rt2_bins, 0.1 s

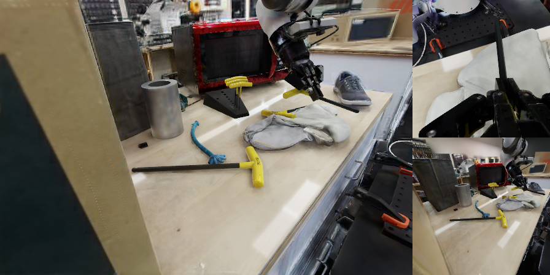R 384 -28 93, -68 22 -70, 34 94 -3, 10. Camera 197 570 292, 65 -58 -49, -70 -71 -7

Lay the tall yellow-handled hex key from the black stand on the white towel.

0 128 128 126 128 129 128 255
